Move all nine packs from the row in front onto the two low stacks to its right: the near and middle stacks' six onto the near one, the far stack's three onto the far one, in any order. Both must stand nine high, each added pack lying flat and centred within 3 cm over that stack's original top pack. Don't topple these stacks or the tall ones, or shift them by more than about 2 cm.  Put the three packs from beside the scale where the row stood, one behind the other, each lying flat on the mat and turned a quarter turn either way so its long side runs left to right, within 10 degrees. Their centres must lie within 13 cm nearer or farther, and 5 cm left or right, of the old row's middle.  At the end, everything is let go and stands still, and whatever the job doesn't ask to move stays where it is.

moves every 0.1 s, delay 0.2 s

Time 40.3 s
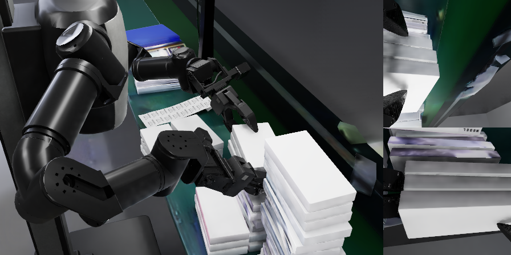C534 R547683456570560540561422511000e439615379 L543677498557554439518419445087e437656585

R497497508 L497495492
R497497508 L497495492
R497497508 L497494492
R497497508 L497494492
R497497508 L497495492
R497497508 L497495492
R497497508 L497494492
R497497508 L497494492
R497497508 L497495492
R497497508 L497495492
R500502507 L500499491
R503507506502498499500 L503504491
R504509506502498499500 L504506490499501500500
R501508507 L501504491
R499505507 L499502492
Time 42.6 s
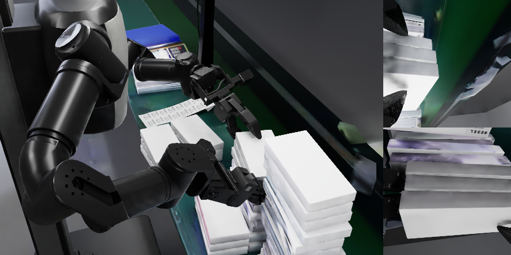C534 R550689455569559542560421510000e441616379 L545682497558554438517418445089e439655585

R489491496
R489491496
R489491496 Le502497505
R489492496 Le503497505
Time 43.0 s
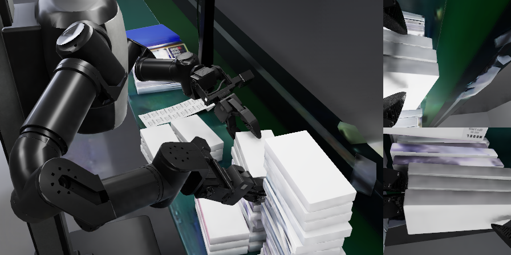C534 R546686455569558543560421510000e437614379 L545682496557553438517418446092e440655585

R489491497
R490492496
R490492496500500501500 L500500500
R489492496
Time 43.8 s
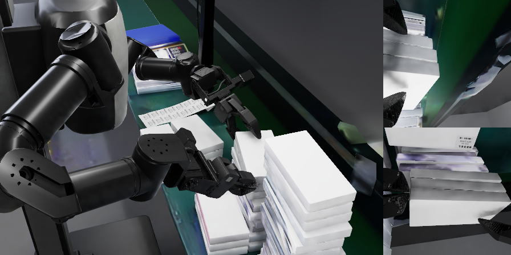C534 R537679453568559543562422510000e424610380 L545682496557553438517418446092e440655586

R489490496
R493495496 Le503497504
R493495498499499505500 L500500496e503498502
R490493498499498510500 L499499493
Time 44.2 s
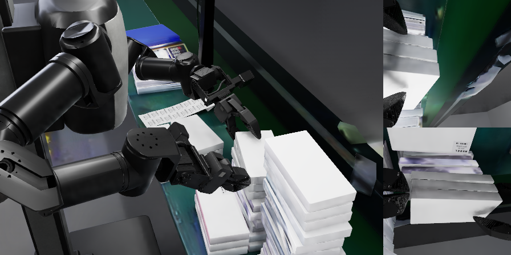C534 R532676452567560543563423510000e419607381 L545682496557553438517418446092e440654586

R491489499499497510500 L499498491
R494492498499498507500 L499498492
R497494500499499505500 L497494498
R496496502500499506500 L495490503
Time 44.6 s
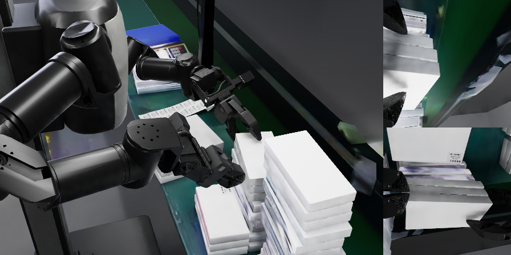C534 R528673452557569545572432513000e418606381 L545682494557554438517418445092e441654586

R498496502500499506500 L495488506
R499496501499500505500 L497490508
R499496502499500504500 L497492507
R499497502500499504500 L497493507
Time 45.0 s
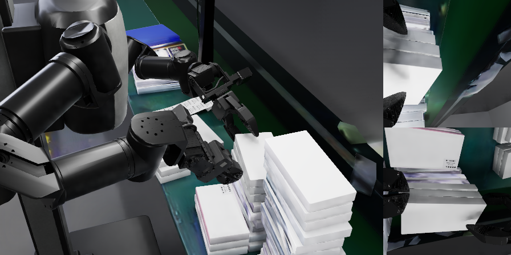C534 R526672453549574546578439514000e420606380 L543678494556553437517418445092e440654587

R500497501500499503500 L498494506
R501498500500500502500 L499494505
R500498500500500503500 L499495505
R499498500499500503500 L499495505
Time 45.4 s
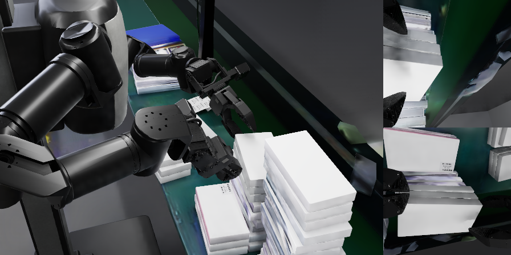C534 R525671455545576547581444514000e423606380 L541675496557553437517418445092e439654589

R500498500499500502500 L499496505
R499498501500499502500e503505500 L499496505
R500498500500500502500e503506501 L499497505
R501499499500500502500 L500497504
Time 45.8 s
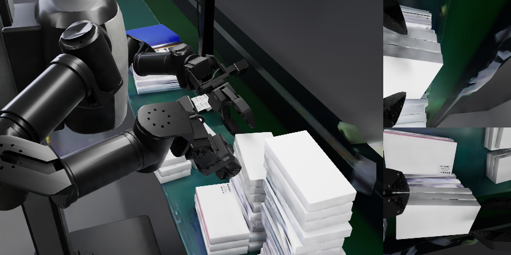C534 R524671455541578547584447515000e424607379 L540673497557553437517418446092e438654590

R500500499 L500497504
R501499499499500502500 L500497504
R500499500 L499497504
R501498501500500501500 L499497504
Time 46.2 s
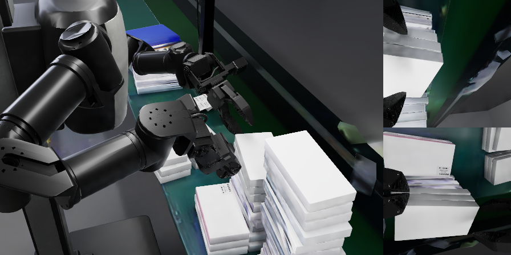C534 R523671456538579547585450515000e425608379 L540672498557553437517418446092e438653590

R500499500500500502500 L500497504
R500499499 L500497504
R501499499499500502500 L500497504
R500499499 L500497504
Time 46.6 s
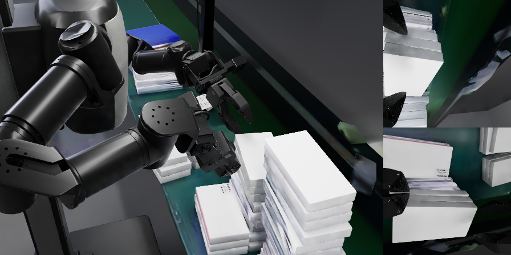C534 R523670456536580548586452516000e427608379 L539671498557553437517418446092e437653591

R501498500500500501500 L499498504
L500498503
R501499498 L501499502
R501500498 L501500502
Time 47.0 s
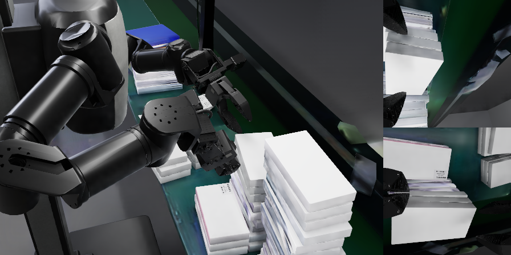C534 R522670457534581548587454516000e428608379 L538670499557553437517418446092e437653592

R501500498 L501500502
L501500502
hold
hold
hold
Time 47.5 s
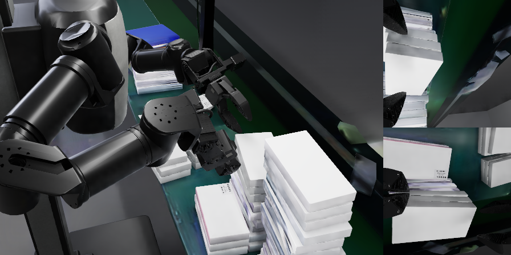C534 R522670457534581548587454516000e428608379 L538670500557553437517418446092e437653592

L500501502e498501500
L499503507498499500500e492503501
L496506515496498500500e482505502
L493511524495497500500e472507503
L489515532494495500500e464507504
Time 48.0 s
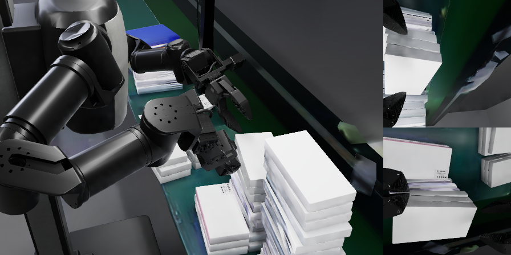C534 R522670456534581548587454516000e428608379 L538670502558552437517417448092e434654592

L484520539494495501500e456506505
L477524545495495501500e451503505
L472526551496494501500e446499506
L463529553497495501500e443493507
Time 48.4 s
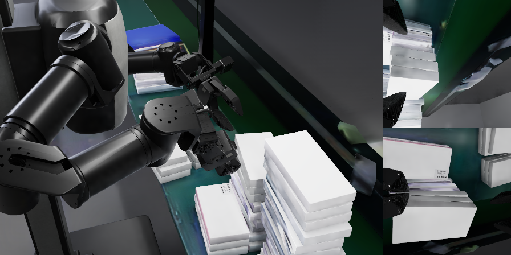C534 R522670456534581548587454516000e428608379 L534675512560547435519413455092e422656594

L455529554498496502500e441488507
L448528553500497503500e442482507
L443524549501499503500e445477508
L438521545502501503500e449472508
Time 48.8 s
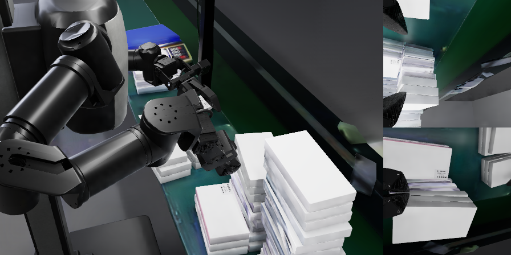C534 R522670456534581548587454516000e428608379 L517686535564544437523411462092e397652597

L437516540502502504500e453468509
L438512534502503505500e460467509
L442507527502504505500e467467508
L447504522502505505500e473469508
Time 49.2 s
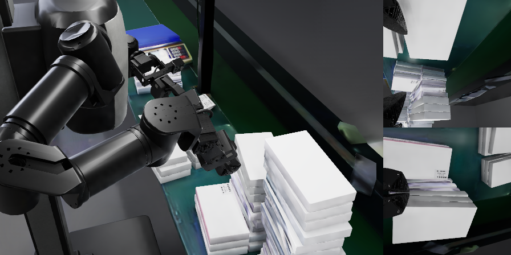C534 R522670456534581548587454516000e428608379 L495693550562546436525412460092e378643600

L454501517502505504500e479472507
L463499513501504504500e485476506
L472498508501504503500e490482505
L483499505500503502500e495490503
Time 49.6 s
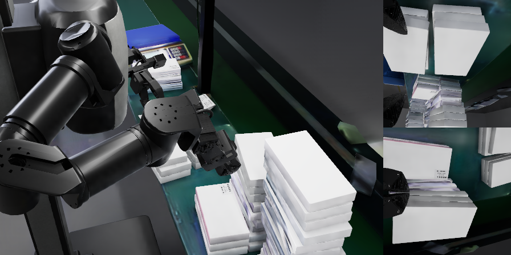C534 R522670456534581548587454516000e428608379 L472694560553551433528414456092e367630603

L493500502e498496501
hold
hold
hold
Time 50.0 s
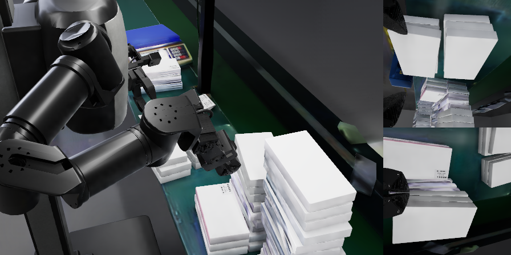C534 R522670456534581548587454516000e429608378 L466693561550553431528415455092e365626605

hold
R495507513500496505500
R491515526501493510500
R492513526502493508500
R493513525502493507500
R491515529503493509500
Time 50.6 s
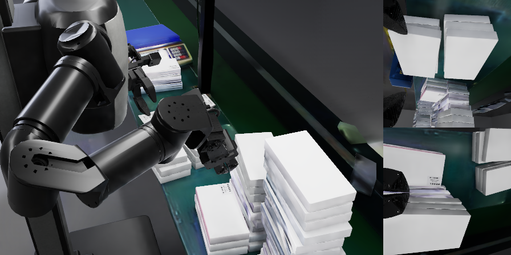C534 R520673461525583549590461520000e436607377 L466693561550553431528415455092e365626605

R492514526502493508500
R492514525501494508500
R491516529502494508500
R492515527502493507500e552480509
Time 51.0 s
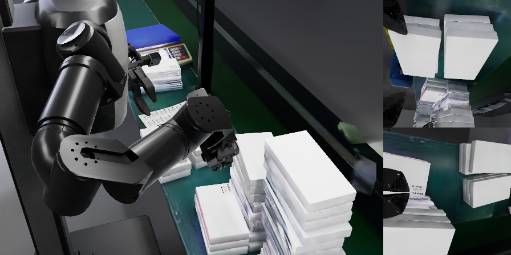C534 R517679472510584554592471527000e452605376 L466693561550553431528415455092e365626605

R490516525501494507500
R490517527500495506500
R489517524500494506500
R485518521499495505500
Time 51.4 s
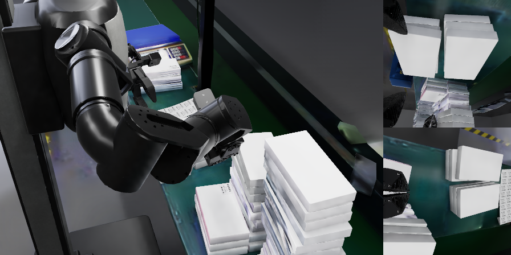C534 R513685485495582558592481534000e476594381 L466693561550553431528415455092e365626605

R480519521500497504500
R478515522501496504500
R476515519500498503500e526499526
R475514519
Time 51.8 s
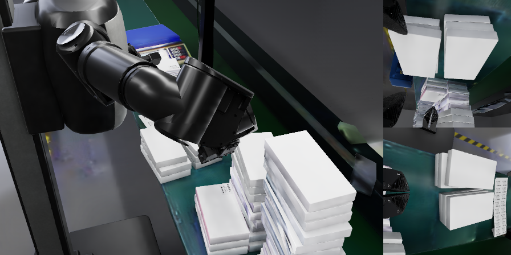C534 R506692495487581557591487539000e497584393 L466693561550553431528415455092e365626605

R473513516
R483508510
R486505508
R487505508
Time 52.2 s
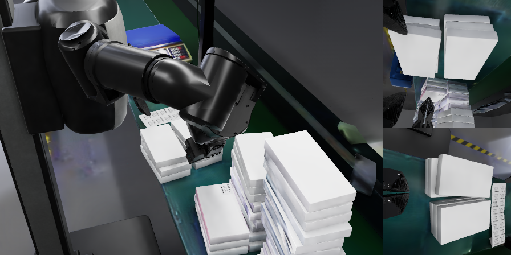C534 R498697502485581557591488540000e505585402 L466693561550553431528415455092e365626605

R485505508
R488505507
R490504506
R492502504
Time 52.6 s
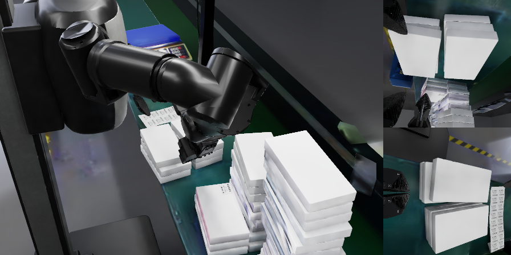C534 R493700505485581557591488540000e508586406 L466693561550553431528415455092e365626605

R494502503
R495502504
R495502504
R494501503
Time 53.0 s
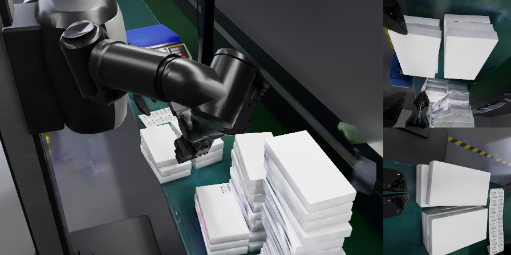C534 R491701506485581557591488540000e509587408 L466693561550553431528415455092e365626605

R495501503
R497500502
hold
hold
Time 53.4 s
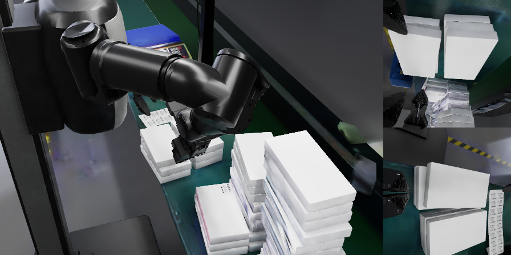C534 R489702507485581557591488540000e510588409 L466693561550553431528415455092e365626605

hold
R499505501 L500506499
R499511502 L501512498
R498513503 L502514498
R498513503 L503514498
R499512503 L503514498
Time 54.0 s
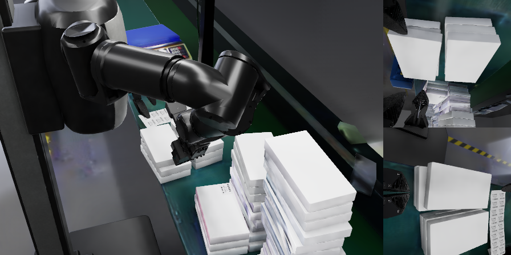C534 R489704508485581557591489540000e511590411 L466697561549553431529415455092e365627605

R499513502 L503514497
R499510502 L502510498
R499510502 L502510498500499500495
R499511504 L503513498500499499495
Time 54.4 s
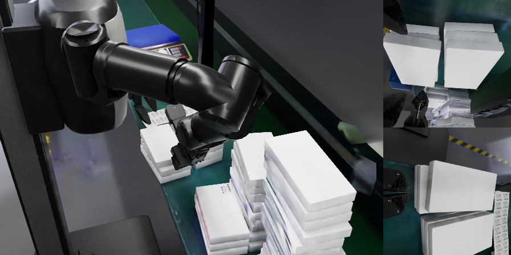C534 R488710509485581557591489540000e513594414 L466702560549553431529415455092e367630604

R499512503 L503514497
R498512503 L503514497
R499513503 L503513498
R499513503 L503514498
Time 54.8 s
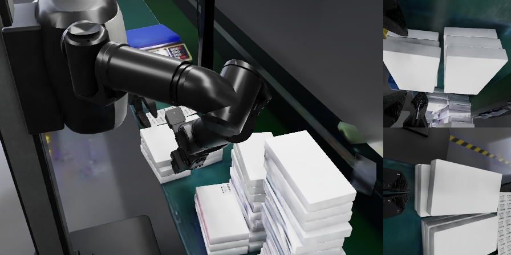C534 R488714509485581557591489540000e514597416 L466708560550553431528415455087e368632602

R499510502 L503511498
R499509503 L503510496
R499511504 L504511496
R498512504 L504513495
